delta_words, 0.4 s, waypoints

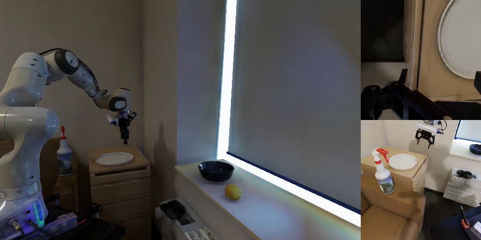R -365 341 1395, -9 98 17, -43 -20 88, 90. Camera 516, 0 14 99, 100 0 0

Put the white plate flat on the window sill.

R left 59 down 36 away 56 cw 2
